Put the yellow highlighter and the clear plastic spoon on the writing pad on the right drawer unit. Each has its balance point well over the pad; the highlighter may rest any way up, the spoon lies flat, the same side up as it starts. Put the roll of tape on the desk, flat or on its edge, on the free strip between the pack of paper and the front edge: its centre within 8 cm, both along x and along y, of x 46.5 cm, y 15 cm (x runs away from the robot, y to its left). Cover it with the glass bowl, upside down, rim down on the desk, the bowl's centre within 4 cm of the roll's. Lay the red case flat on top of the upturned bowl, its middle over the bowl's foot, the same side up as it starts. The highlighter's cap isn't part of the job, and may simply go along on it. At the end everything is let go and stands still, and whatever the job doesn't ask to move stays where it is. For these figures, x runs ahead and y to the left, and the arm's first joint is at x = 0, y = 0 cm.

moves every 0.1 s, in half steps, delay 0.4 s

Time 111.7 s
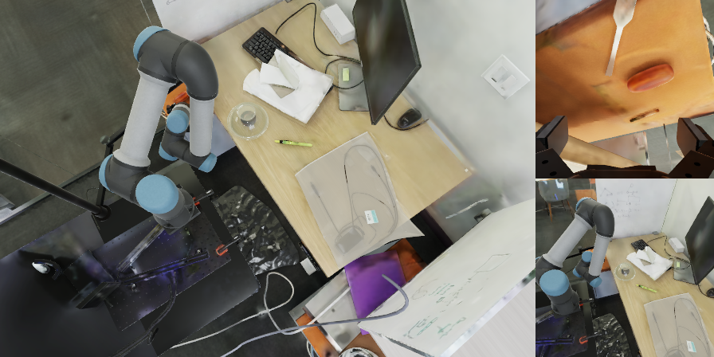C572 R408834439490573567401493492085

R481536529
R481536529496500504500
R481536529
R482534528496500504500
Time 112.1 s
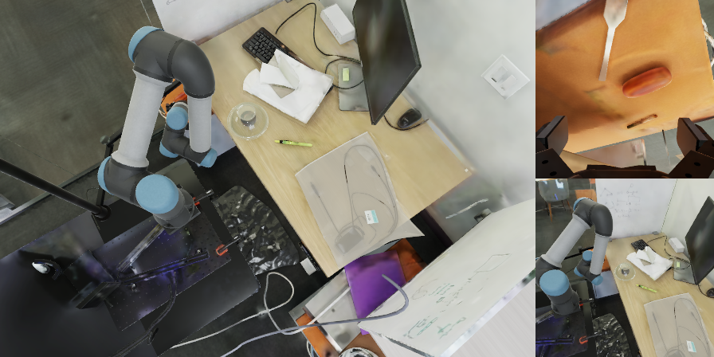C572 R405838442488575566401491492085

R482534528
R482534528499502501500
R482534528501502501500
R483536529
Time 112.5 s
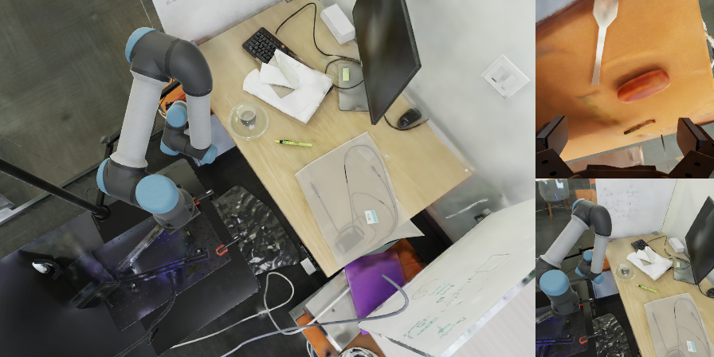C572 R403842446487575565401490492085

R482536530504502502500
R482536530506502500500
R482536530506502500500
R485532528506504500500
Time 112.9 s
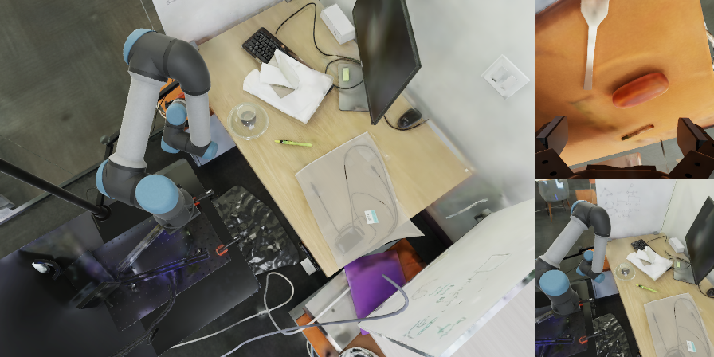C572 R401846449487576564401489493085

R483530526510506499500
R485530525513508499500
R484528523517510498500
R484526521519510496500
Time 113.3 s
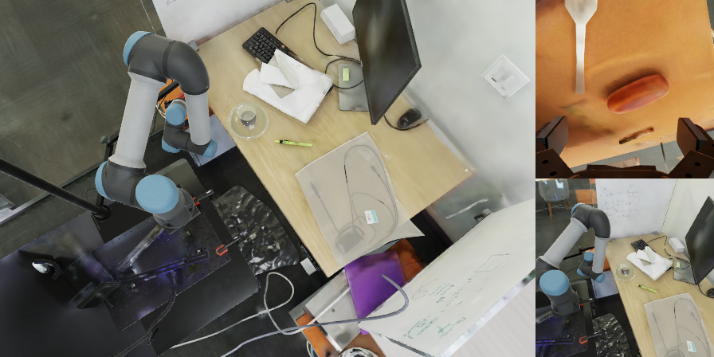C572 R399850453488574566401489494085

R485524519519510496500
R485522516516510496500
R490516512514508498500
R491514511513508496500
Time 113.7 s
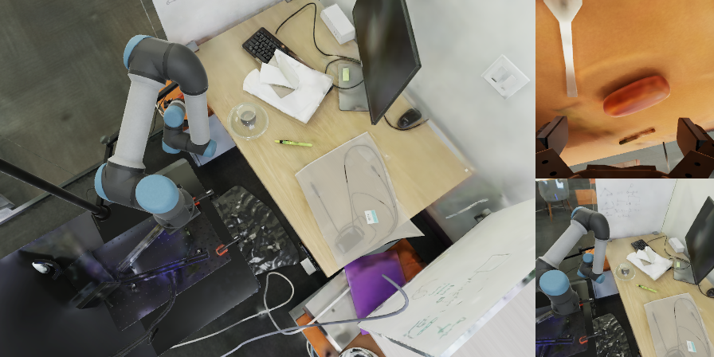C572 R397854456490571570401490497085

R490514510513510496500
R491512508514512495500
R491512508514512495500
R491512508513512493500
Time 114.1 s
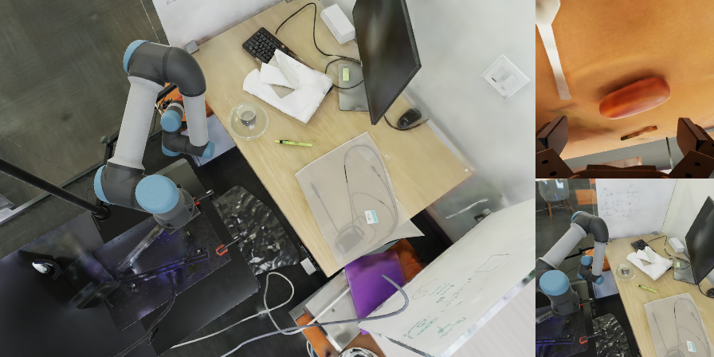C572 R396856458494566575400491500085

R491510505512510495500
R491510505512510495500
R493508504510508496500
R494506505507508496500
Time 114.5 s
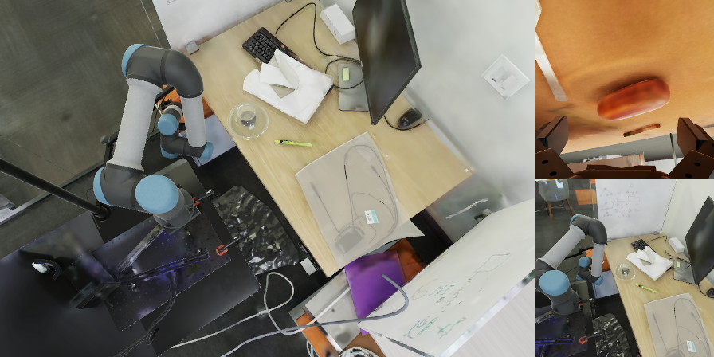C572 R395858459499562579400493504085

R496506504507508496500
R496504504507508496500
R496504504507508496500
R494504503506508497500
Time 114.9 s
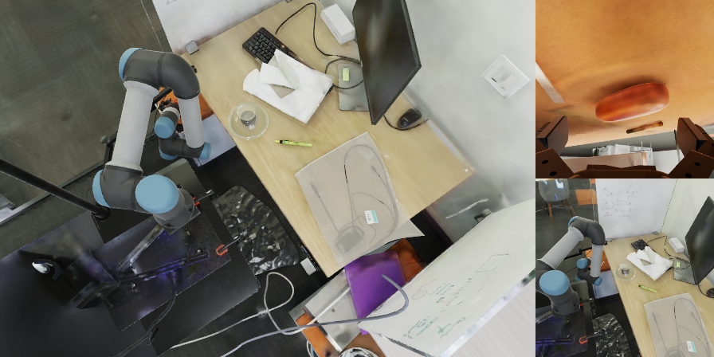C572 R394859460503558581400495508085

R494504503504508496500
R494504503504508496500
R494504503504508496500
R496504504506508495500
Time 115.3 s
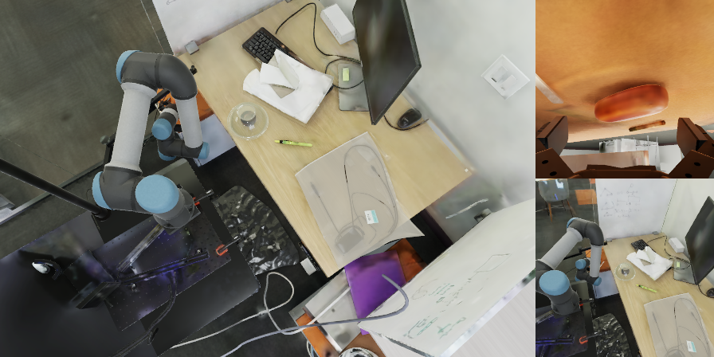C572 R393860460507556582401496511085

R496504504507508496500
R496504504507508496500
R496504504507508496500
R494502503504508496500
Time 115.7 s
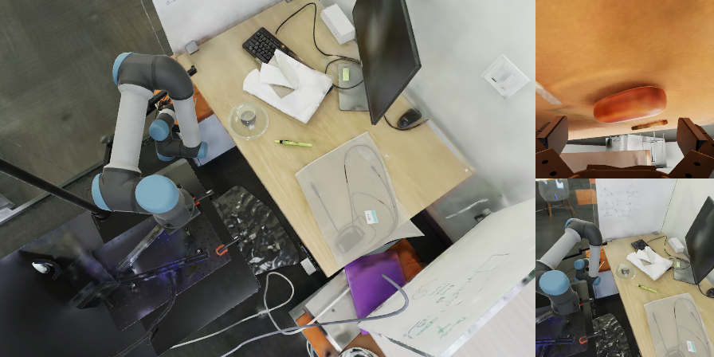C572 R392860461511555583401498514085

R496502501503506497500
hold
hold
hold
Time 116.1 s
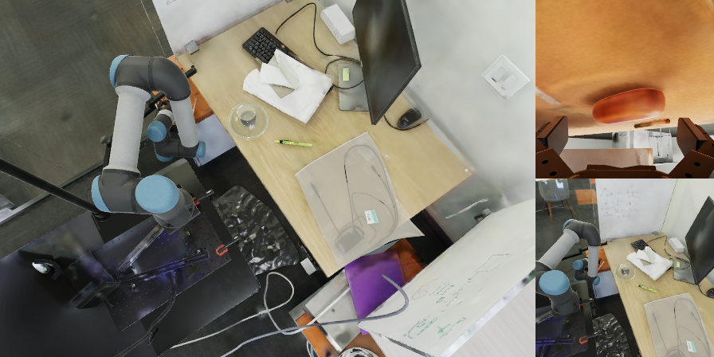C572 R392861461514552584402499518085

hold
hold
hold
R502506511
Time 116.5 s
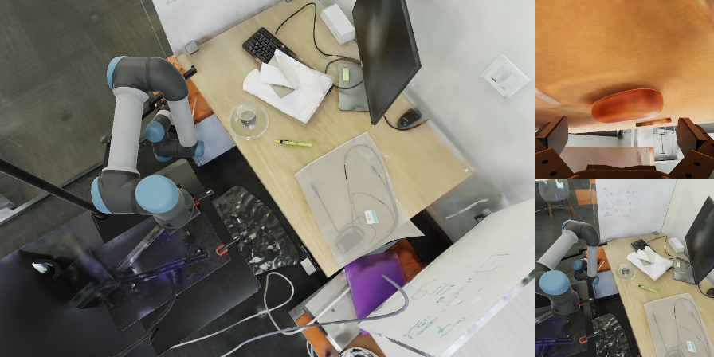C572 R392861461516551584402499519085

R507514531
R508518541
R507516537
R506510527
R505506517
R503502509
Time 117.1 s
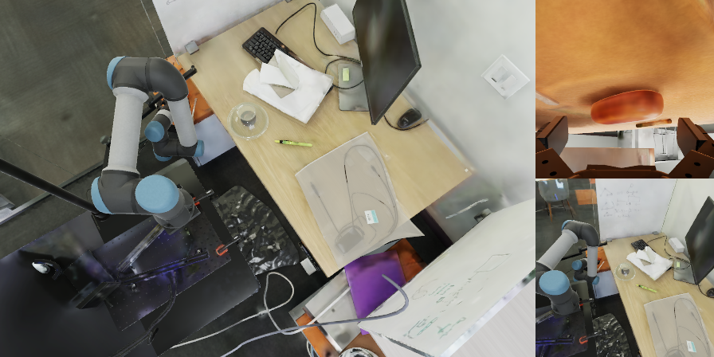C572 R392862463516551584402499519085

R503502506
hold
hold
hold
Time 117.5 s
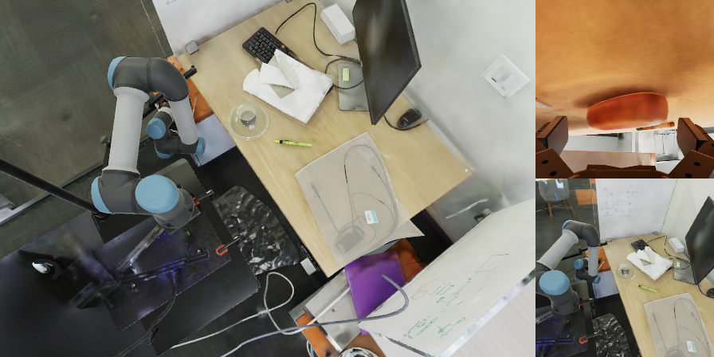C572 R392863466516551584402499519085

R501500499500500500460
R501500499500500500460
R500500497500500500460
hold
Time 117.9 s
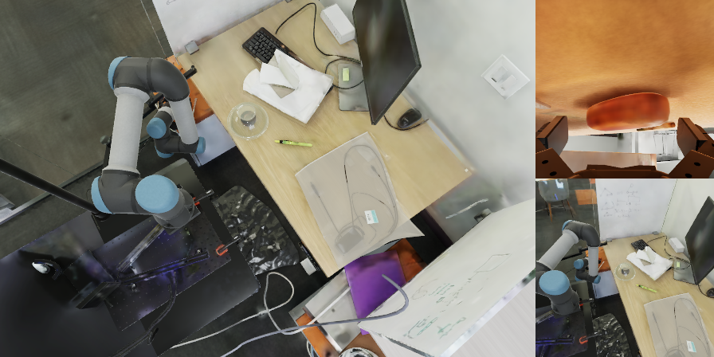C572 R393863467516551584402499519085

R499498499500500500460
R499498499500500500460
R499498499500500500460
R500498500500500500460
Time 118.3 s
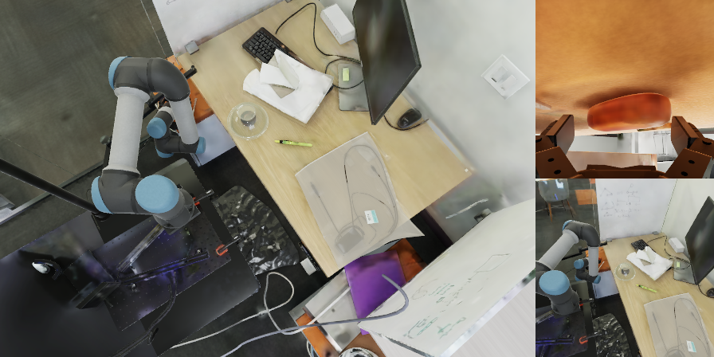C572 R393863467516552584402499519061

R499498501501500499460
R499498501501500499463
R499498501501500499463
R499500501500500500463
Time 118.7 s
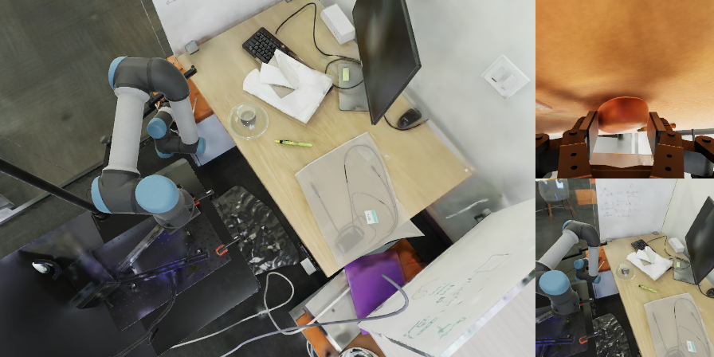C572 R393863466516552584402499519038

R501500501
hold
hold
hold
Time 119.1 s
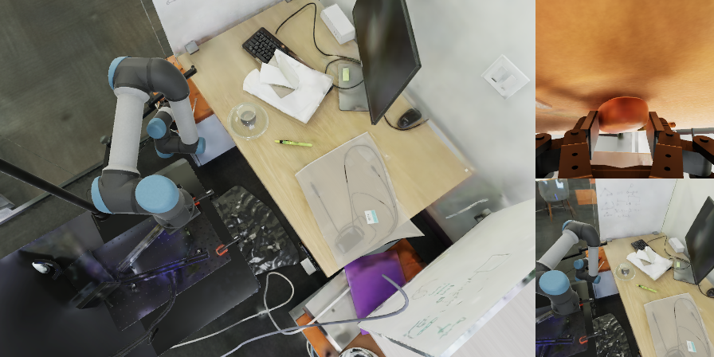C572 R393863466516551584402500519038

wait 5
R505478482500492503490
R511458462500486506490
R523440463494472511490
R535428470487460515490
R541406465477456516490
R547386456468454516490
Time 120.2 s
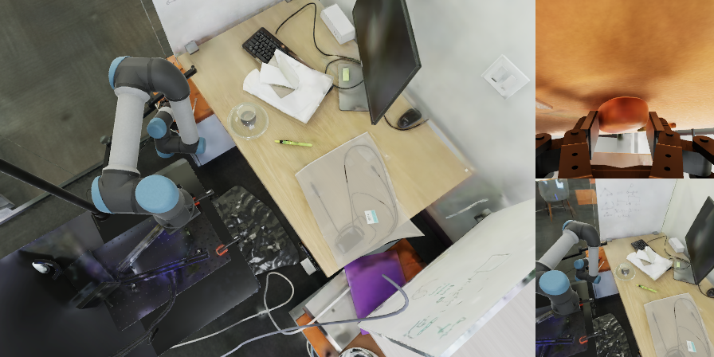C572 R393862465515552584402499518038

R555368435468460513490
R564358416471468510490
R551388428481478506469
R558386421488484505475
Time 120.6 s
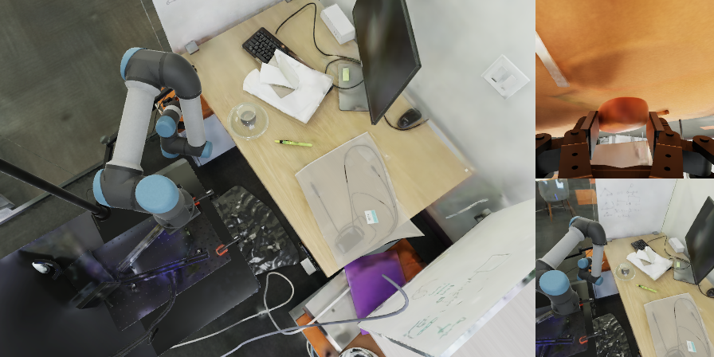C572 R397853462499558581400494502038

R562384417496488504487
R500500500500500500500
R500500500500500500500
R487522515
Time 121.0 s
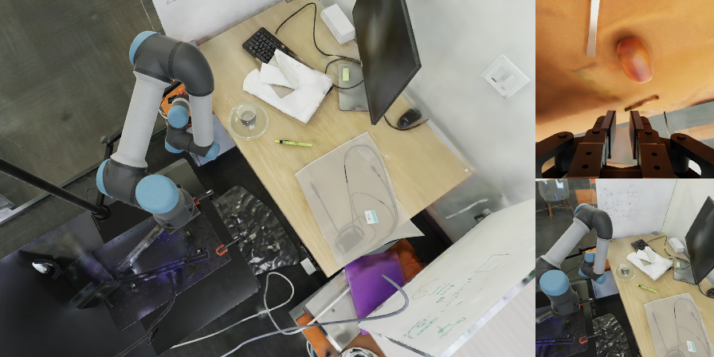C572 R405838453486567573401490491001

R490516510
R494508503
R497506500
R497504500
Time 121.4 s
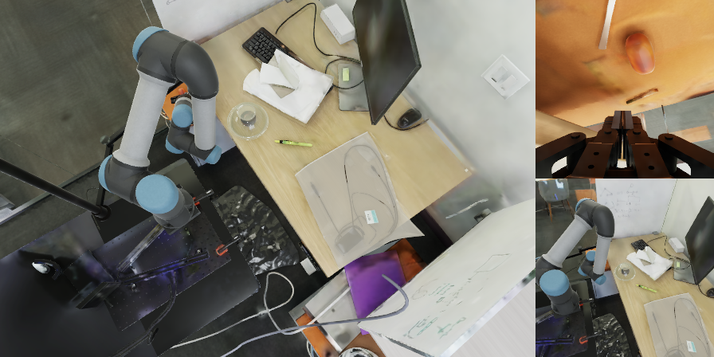C572 R407834451485567573401489489001

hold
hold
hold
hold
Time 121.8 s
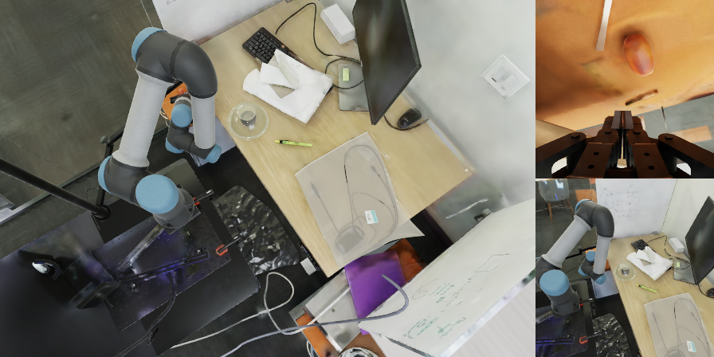C572 R407835451485567573401489490001

hold
R493508496496498498528
R486518494492498497528
R481526491487496495528
R476530489487496495528
R477534496489494494540
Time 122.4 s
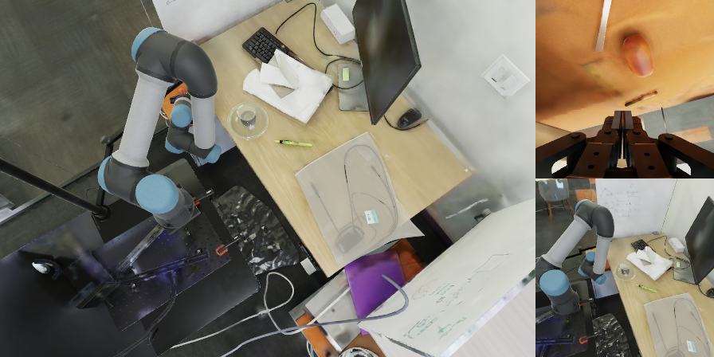C572 R406835451485567573401489490001

R477536502492494494540
R479540506493494496540
R478544509495494494540
R480546511495494494540
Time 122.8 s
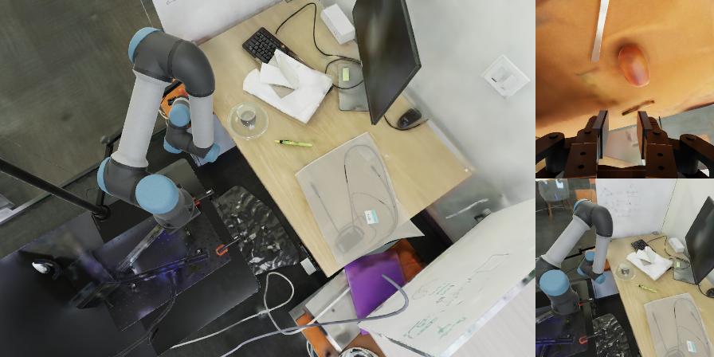C572 R404838450485571569401491489029

R480546511495494494533
R481546512493494496519
R484540509494496497516
R487538515499496499511
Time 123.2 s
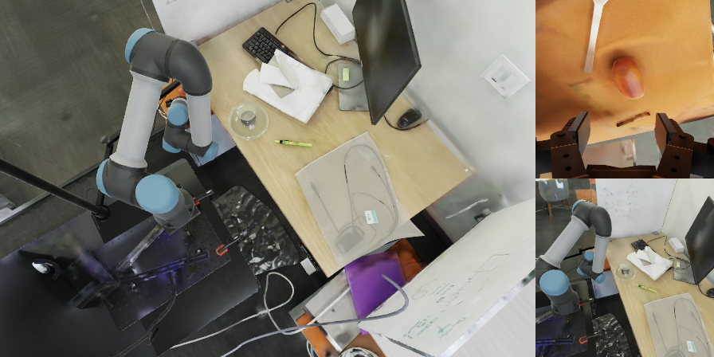C572 R401843451485573567401493487066

R491538519504494499500
R492538524508494500500
R493536525510494499500
R495534527511494500500
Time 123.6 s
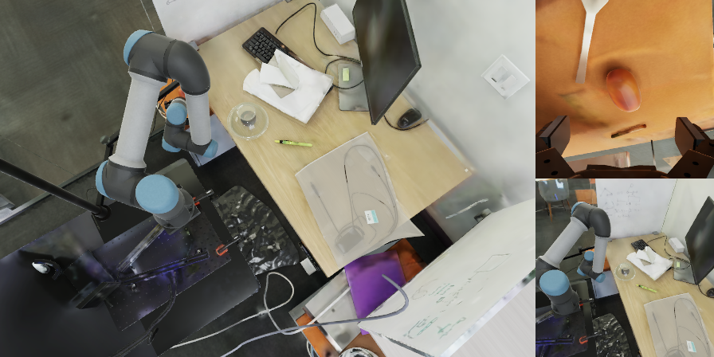C572 R399848452485574565401494485085

R493530525511494500500
R495528524511494500500
R495526521508494500500
R495520518508496500500
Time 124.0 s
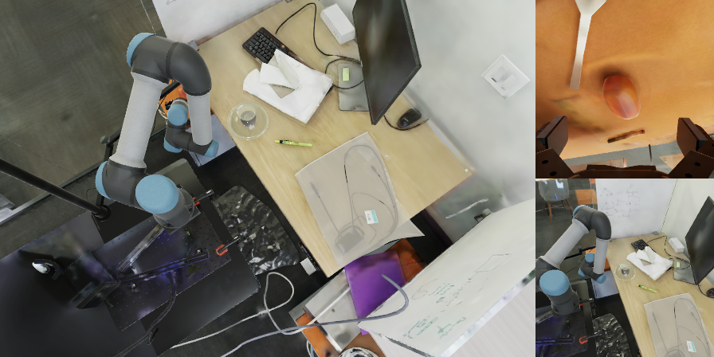C572 R399852455484572567402495482085

R499518517508494500500
R501516516511492500500
R502516514513490499500
R504514513513488499500
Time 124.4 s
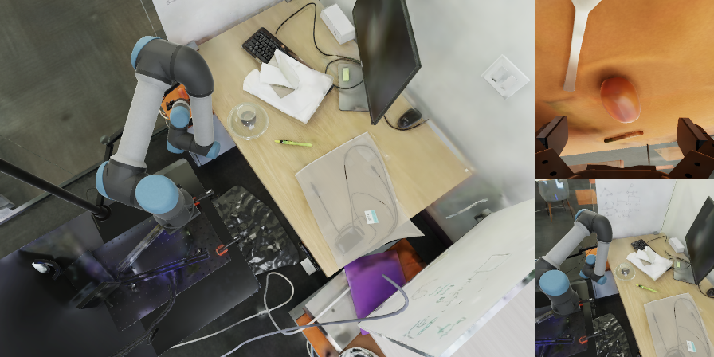C572 R398855458482569570402495480085

R504514513513488499500
R505512512513490499500
R504510510511490500500
R504510510510492499500
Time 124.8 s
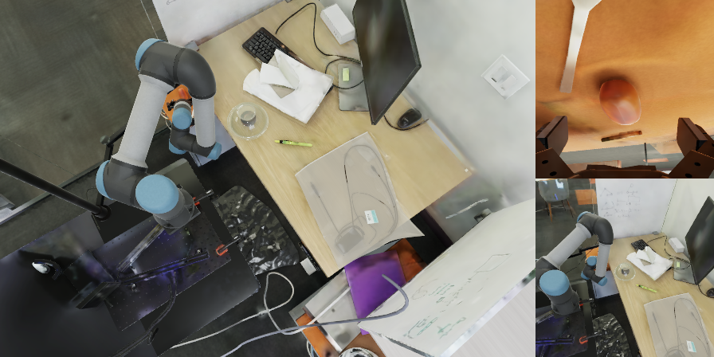C572 R398857460480566572403496477085

R503508509508492500500
R501508507508490500500
R500508506506490500500
R500506506506490500500
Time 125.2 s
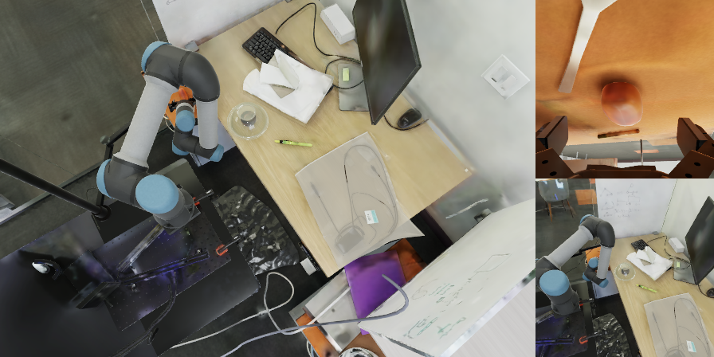C572 R398859461477562575404498472085

R500506506506490500500
R500506506506490500500
R500506506504490502500
R500508506504492502500
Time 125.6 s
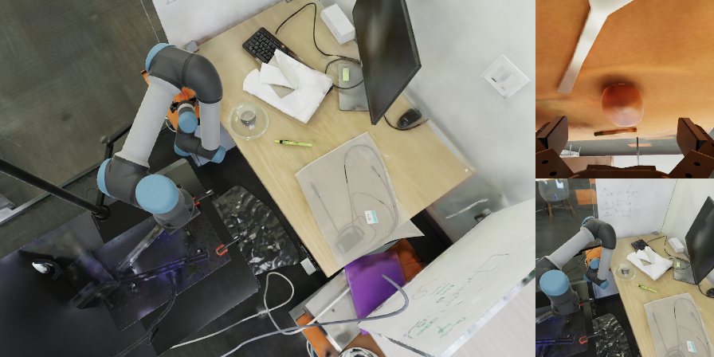C572 R398860462474560576405499469085

R500508506504492502500
R498508504504492502500
R498508504504490502500
R498508504504490502500
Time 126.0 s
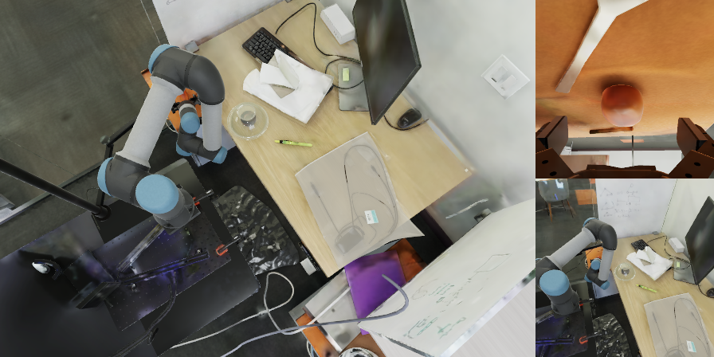C572 R398860462471558576406499465085

R498506504503492500500
R500504503
R501504501
hold
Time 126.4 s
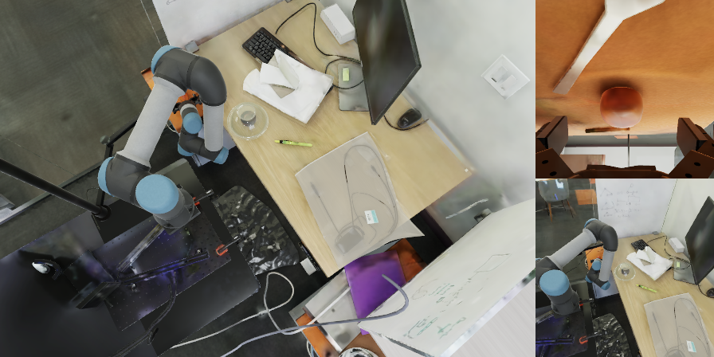C572 R398861463468557576408500462085

hold
hold
hold
hold
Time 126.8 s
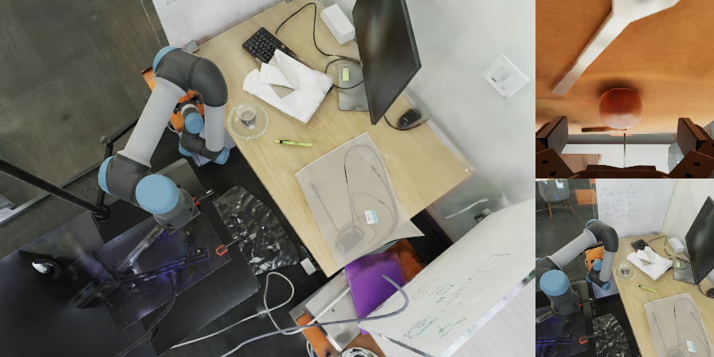C572 R397861463467556576409500459085

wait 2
R498502507
R495508521
R492512527
R492510524
R494508517
R495504510
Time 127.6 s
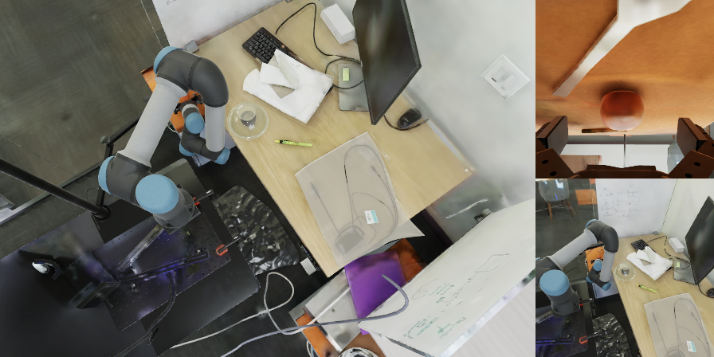C572 R398862464466556576409500459085

R497502506
hold
hold
hold
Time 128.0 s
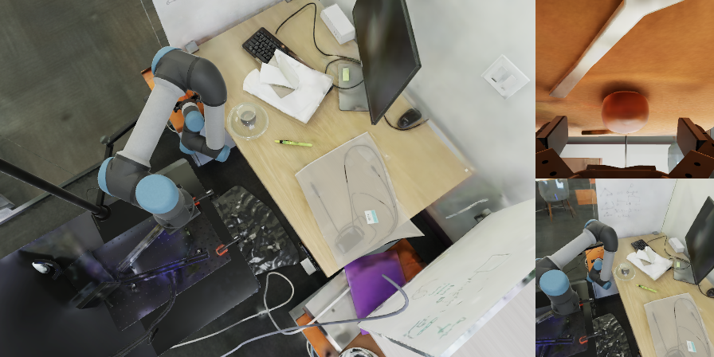C572 R397863466466556576409500459085

R500500500501500501460
R500500500501500501460
R500500500501500501460
hold
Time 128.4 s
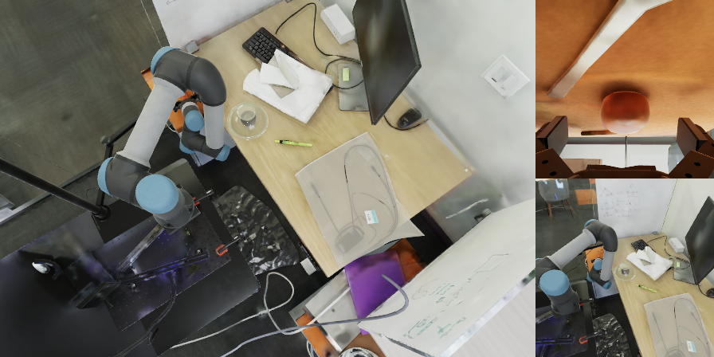C572 R397863467466556576409500459085

R501498499500500500460
R501498499500500500460
R501498499500500500460
R500498500500500500460
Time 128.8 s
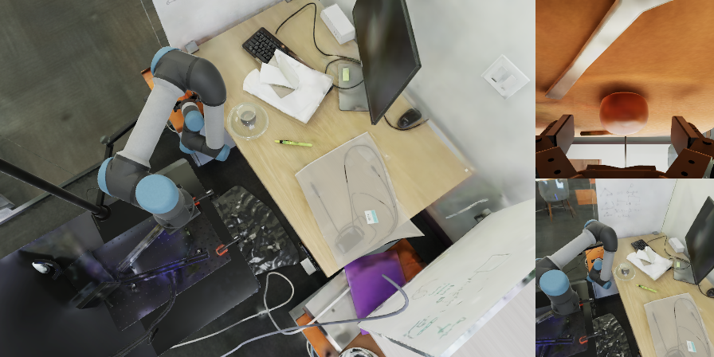C572 R397863467466556576409500459061

R500498500500500500460
R500498500500500500464
R500498500500500500464
R501500501500500500464
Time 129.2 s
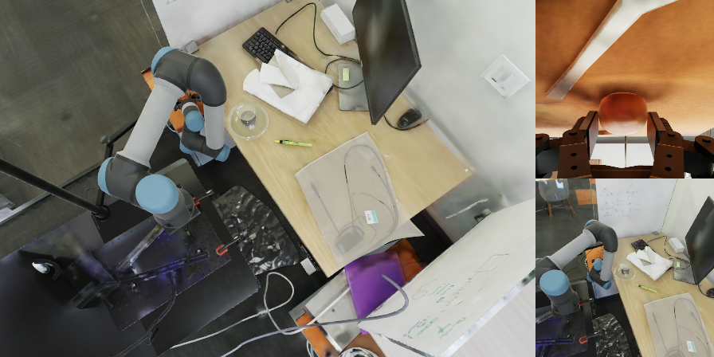C572 R397863467466556576409499459037

R501500501
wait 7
R501474475496502498490
R502448449492504497490
R501410428480510494490
R499380414471514492490
R519360414471516492490
R537348416475514493490
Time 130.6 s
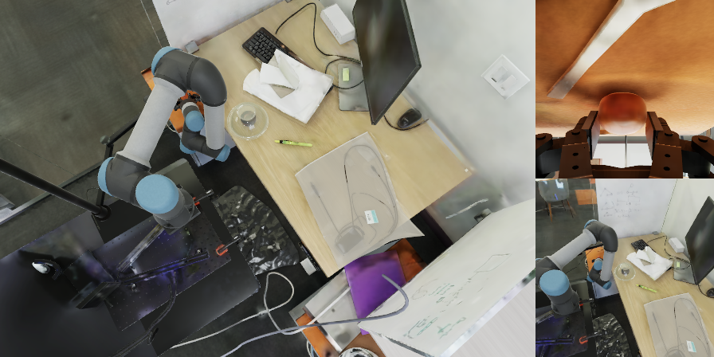C572 R397862466466556575409499460037

R561348419482512495490
R555384438489508497490
R567388440493508498490
R580392439497510500490
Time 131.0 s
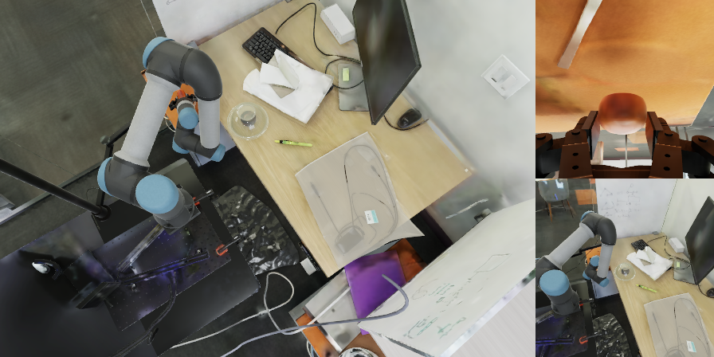C572 R398847456472565571406498465037

R596384436499510501490
R612382429503514503490
R620380424506516503490
R594410440507512502490
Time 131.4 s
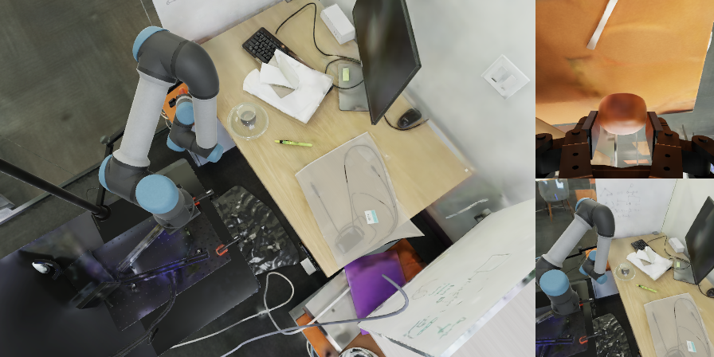C572 R406832449476569569405498469037

R597412440508514500490
R601412439511516500490
R614404432514520501490
R626396427517524501490
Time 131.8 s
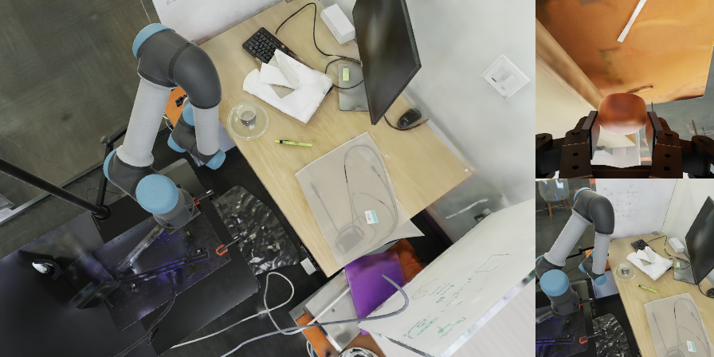C572 R420818441479567571403497474037

R597418443513520499490
R567444460510514499490
R536468477506508500490
R516486488
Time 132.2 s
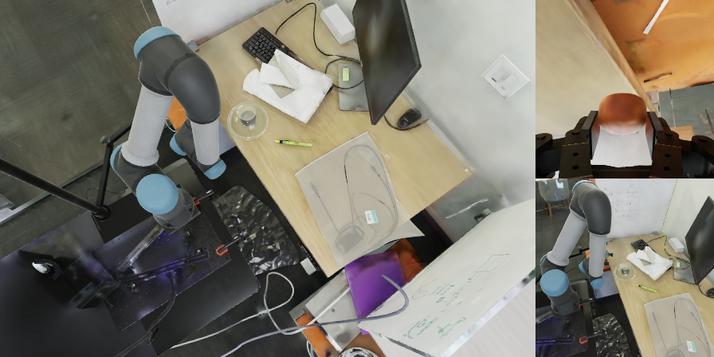C572 R433807434484564575402499481037

R507494493
R502498496
hold
hold
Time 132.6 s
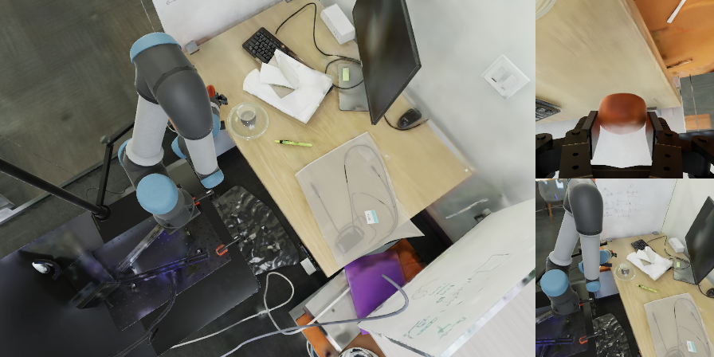C572 R441800429489561579401500486037

hold
hold
R520502495500502500490
R573500481503510500490
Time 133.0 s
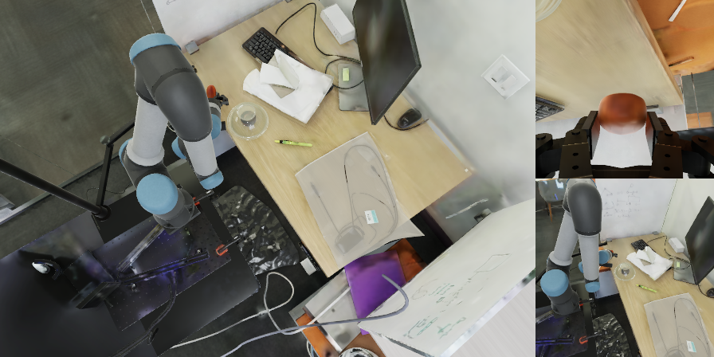C572 R441800429489560579401499487037

R639498458506520500490
R699492432508530500490
R723488413511536500490
R698488414510532499490
R643490433507524499490
R589492455504514499490
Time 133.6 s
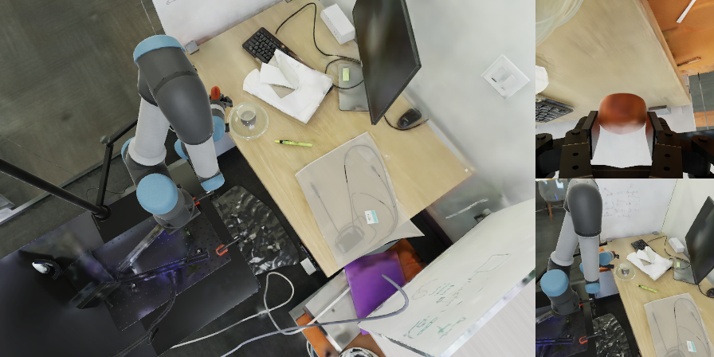C572 R451800426493560580400499492037

R548496475503508497490
R524498488
R513498496
R507498499
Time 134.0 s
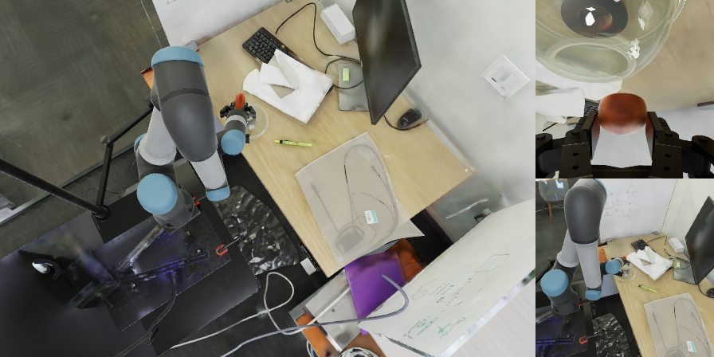C572 R473799417503557582400499504037

R504500499
hold
hold
hold
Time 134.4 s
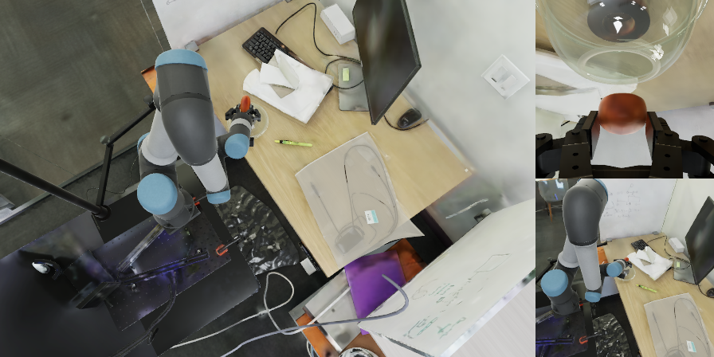C572 R476798415504556583400500506037

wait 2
R499506501
R500510500
R500514500
R500516500
R500518500
R501516499
